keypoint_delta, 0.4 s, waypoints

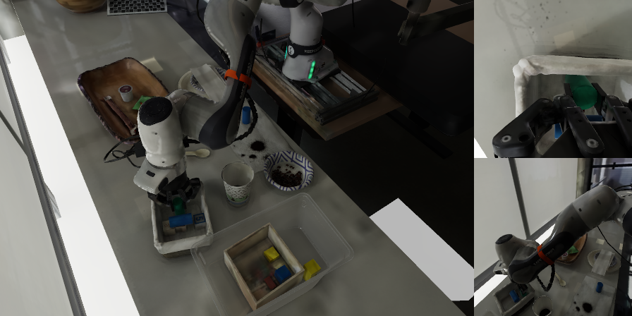R -160 816 533, 1 100 -1, 97 -1 24, 29. Camera 871, 0 76 65, 100 0 0

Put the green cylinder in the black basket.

R500501501485501498513501505
